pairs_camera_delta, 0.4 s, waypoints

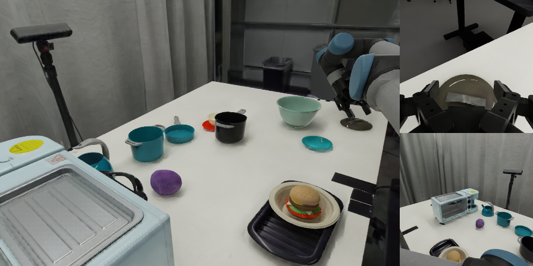R 620 -72 1065, 32 89 -32, -92 21 -34, 80. Camera 491, -3 -89 -46

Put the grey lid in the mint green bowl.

position x=-2 y=+15 z=+18 rotation rx=+5.0 ry=+6.7 rz=+5.5 grip=+1
